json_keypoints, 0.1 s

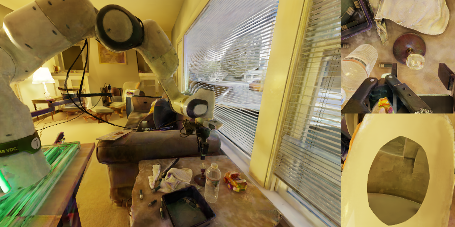R 680 117 171, 0 0 -100, 22 98 0, 63. Camera 346 -469 579, 26 93 -27, 96 -26 2
{"arm": {"points": [680.5, 117.4, 290.5, 670.8, 76.7, 170.7, 688.9, 157.4, 170.4]}}

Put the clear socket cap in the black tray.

{"arm": {"points": [681.6, 116.6, 288.5, 671.5, 76.0, 168.6, 690.4, 156.9, 168.4]}}
